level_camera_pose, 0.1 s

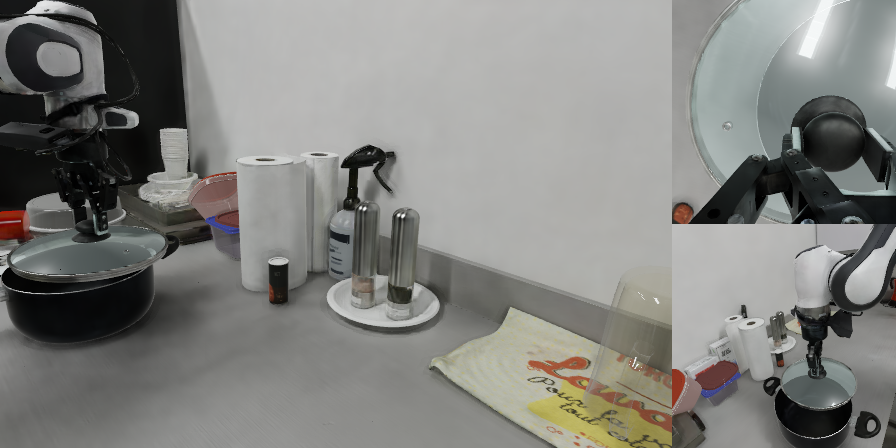R -412 248 740, -2 100 -1, -89 -1 45, 47. Camera 441, 1 30 95, 100 -3 0
R397562435498600499411499545047

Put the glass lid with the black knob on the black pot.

R393561439497600497411499545007
